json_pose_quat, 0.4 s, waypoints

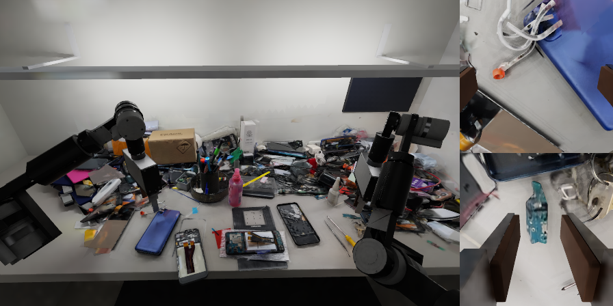R 649 -419 51, 0 0 -100, -96 29 0, 24. L 649 248 81, 1 0 -100, -75 -66 -1, 74. Base. Camera 127 1 557, 86 -1 -50, -1 -100 0
{"right": {"position": [0.649, -0.419, 0.051], "rotation": [0.002, 0.596, -0.803, 0.000], "gripper": 0.024}, "left": {"position": [0.649, 0.248, 0.081], "rotation": [0.003, -0.910, 0.414, -0.006], "gripper": 0.074}, "base": [0.000, 0.000, 0.000]}

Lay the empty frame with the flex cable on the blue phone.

{"right": {"rotation": [0.001, 0.595, -0.804, 0.000]}, "left": {"position": [0.654, 0.251, 0.084], "rotation": [0.001, -0.791, 0.612, -0.001]}}
